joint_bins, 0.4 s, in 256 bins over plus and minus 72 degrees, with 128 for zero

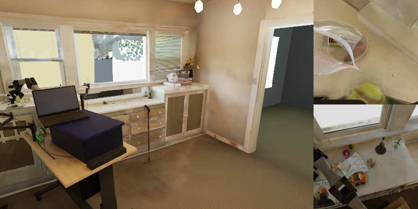R joints 13 152 142 -44 -7 -9, 591 155 32, 53 25 -81, 41 -91 -1, 72. Camera -2247 705 617, 64 -72 -27, -75 -67 0

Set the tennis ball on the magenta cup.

128 128 128 128 128 128 180
